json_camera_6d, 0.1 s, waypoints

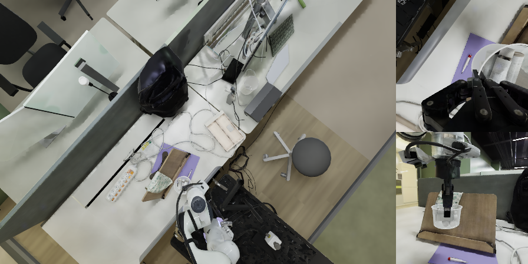R -45 358 1073, -14 8 99, -99 -7 -13, 4. Camera 1295, 0 -7 -100
{"arm": {"position": [-0.045, 0.358, 1.073], "rotation": [-0.056, 0.995, -0.085, -0.989, -0.067, -0.130], "gripper": 0.004}}

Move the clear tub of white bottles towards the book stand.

{"arm": {"position": [-0.095, 0.417, 1.049], "rotation": [-0.006, 0.998, -0.065, -0.991, -0.014, -0.134], "gripper": 0.000}}
